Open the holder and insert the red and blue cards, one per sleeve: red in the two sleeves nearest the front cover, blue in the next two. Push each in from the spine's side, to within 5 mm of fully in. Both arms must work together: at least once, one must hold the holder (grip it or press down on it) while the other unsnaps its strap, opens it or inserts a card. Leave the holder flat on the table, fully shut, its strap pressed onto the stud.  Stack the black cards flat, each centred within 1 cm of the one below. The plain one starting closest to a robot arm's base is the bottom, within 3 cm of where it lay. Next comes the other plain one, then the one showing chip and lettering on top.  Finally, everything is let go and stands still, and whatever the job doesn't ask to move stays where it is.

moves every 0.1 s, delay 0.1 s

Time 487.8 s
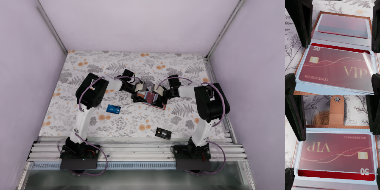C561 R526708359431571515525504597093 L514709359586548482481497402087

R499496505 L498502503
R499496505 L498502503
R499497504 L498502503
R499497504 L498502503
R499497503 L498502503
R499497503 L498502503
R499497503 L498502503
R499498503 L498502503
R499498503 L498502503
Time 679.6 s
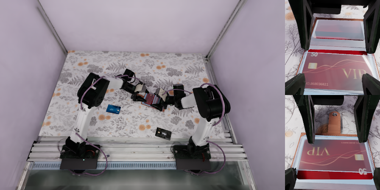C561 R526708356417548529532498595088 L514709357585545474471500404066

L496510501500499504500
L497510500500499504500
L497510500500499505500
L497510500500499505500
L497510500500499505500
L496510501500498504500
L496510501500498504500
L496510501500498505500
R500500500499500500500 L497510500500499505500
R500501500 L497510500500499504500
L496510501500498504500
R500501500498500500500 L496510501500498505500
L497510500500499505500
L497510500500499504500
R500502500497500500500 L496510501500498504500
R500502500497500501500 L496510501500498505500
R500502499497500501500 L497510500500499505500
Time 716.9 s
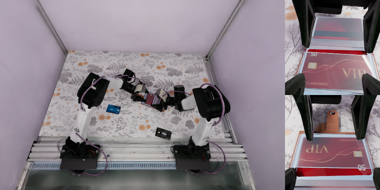C561 R527708356418547532534496594087 L514709357585545474471500404066

R500502501495500501500 L497510501500498504500
R500502501495500501500 L497510501500498504500
R501502501495500502500 L497510501500498505500
R501502501496500501500 L497510501500498505500
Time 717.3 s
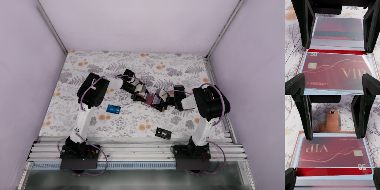C561 R527708356418548531534498594087 L514709357585545474471500404066

R501502501496500501500 L497510501500498504500
R501502501496500501500 L496510501500498504500
R501502501496500501500 L496510501500498504500
R501502501497501501500 L497510501500498505500
R501502501497501501500 L497510501500499505500
R501502501497501501500 L497510501500499504500
R501502501497500501500 L496510501500498504500
R501502501497500501500 L497510501500498505500
R501502501497500501500 L497510501500498505500
R501502501497501501500 L497510501500499504500
R501502501497500501500 L496510501500498504500
R501502501497501501500 L497510501500498504500
R501502501497501501500 L497510501500498505500
R501502501497501501500 L497510501500499504500
R500502501497500501500 L497510501500498504500
R500502501497500501500 L497510501500498504500
R499502500497499501500 L497510501500498505500
R499502500497499501500 L497510501500499504500
R499502501497499501495 L497510501500498504500
R499502501497499501495 L497510501500498504500
R500502501497499501495 L497510501500498505500
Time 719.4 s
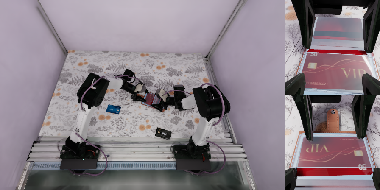C561 R527708356418548531534498594085 L514709357585545474471500404066

R500502501497500501495 L497510501500498504500
R500502501497500501495 L497510501500498504500
R500501502 L497510501500498504500
R500501502 L497510501500498504500
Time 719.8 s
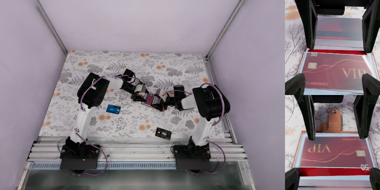C561 R527709355417548530533499594080 L514709357585545474471500404066

R500501502 L497510501500498504500
R500501503 L497510501500498505500
R500501502 L497510501500498505500
R500501503 L497510501500498504500
R500501503 L496510501500498504500
R500501503 L497510501500498504500
R500501503 L497510501500498504500
R500501503 L497510501500499504500
R500501503 L497510501500498504500
R500501503 L497510501500498505500
R500501503 L497510501500498505500
R500501503 L497510501500498504500
R500501503 L496510501500498504500
R500501503 L496510501500498504500
R500501503 L497510501500498505500
R500500502499500500500 L497510501500499504500
R500500502501500500500 L497510501500499504500
R501499502502501499500 L496510501500498504500
R501499501503501499500 L497510501500498505500
R501499501504501498500 L497510501500498505500
R501498501505501498500 L497510501500499504500
R501499502504501496515 L497510501500498504500
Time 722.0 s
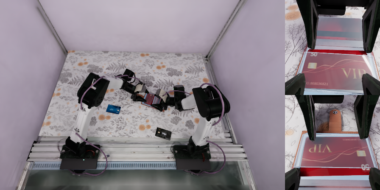C561 R526708355417547530533498594078 L514709357585545474471500404066

R501499502502500494515 L497510501500498505500
R501500502501500493510 L497510501500498505500
R499501499499498493500 L497510501500498504500
R499501498498498493500 L496510501500498505500
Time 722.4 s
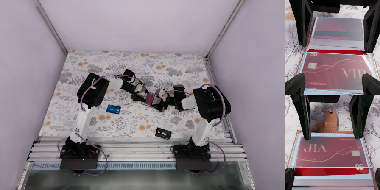C561 R527708356420549533535495594092 L514709357585545474471500404066

R499500499498498493500 L497510501500498505500
R499500499498498492500 L497510501500498505500
R499500499498498492500 L497510501500498505500
R499500499499498494500 L496510501500498504500
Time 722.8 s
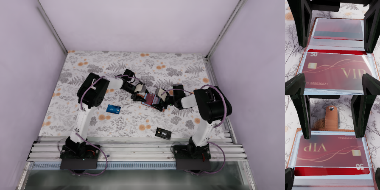C561 R527708356422554531534495594092 L514709357585545474471500404066

R499500499499498496500 L496510501500498504500
R499500500499498495500 L497510501500498505500
R499500500499498493500 L497510501500499505500
R499500499499498491500 L497510501500498505500
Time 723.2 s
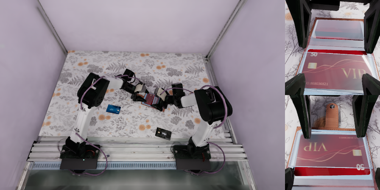C561 R527708356423557530533495594092 L514709357585545474471500404066

R499499499499498490500 L496510501500498505500
R499500499499498490500 L497510501500498505500
R499500499498498490500 L496510501500498504500
R499500500498498491500 L497510501500498504500
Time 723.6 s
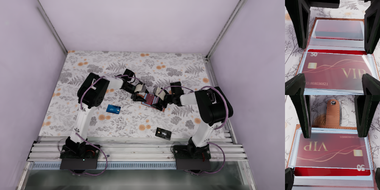C561 R526708356427563528532495595092 L514709357585545474471500404066

R498500500498498490500 L496510501500498505500
R499500499499498492495 L497510501500498505500
R499499499500498494495 L497510501500498504500
R499499499501498496500 L497510501500498504500
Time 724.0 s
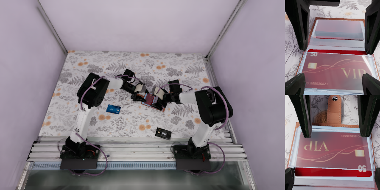C561 R526708356431568525530496595089 L514709357585545474471500404066

R500499501501499497500 L496510502500498504500
R500499501501499497500 L497510501500498505500
L497510501500498504500
L497510501500499504500
